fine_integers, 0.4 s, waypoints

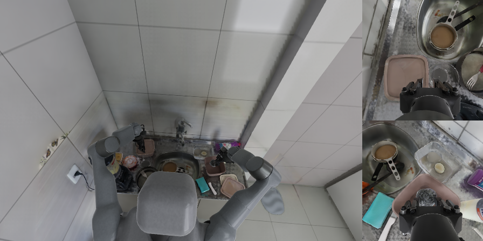R 558 -330 235, 24 29 -93, 77 -63 1, 42. L 605 264 266, 3 -13 -99, -97 -23 0, 30. Camera -97 -69 1400, 69 3 -72, 7 -100 3
55767,-32976,23513,-26554,-12603,-5232,4236,60516,26361,26555,23953,-18967,1662,3031

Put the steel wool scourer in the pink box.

56141,-32190,20891,-26543,-12612,-5250,3964,60526,26347,26569,23963,-18946,1678,2992
